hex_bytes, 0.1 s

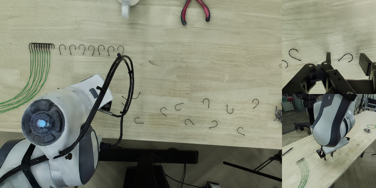R -154 726 -114, 1 100 -4, -97 2 23, 54. Camera 751, -2 99 -15, 100 2 0

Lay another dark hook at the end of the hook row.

80080381B7F5806709636
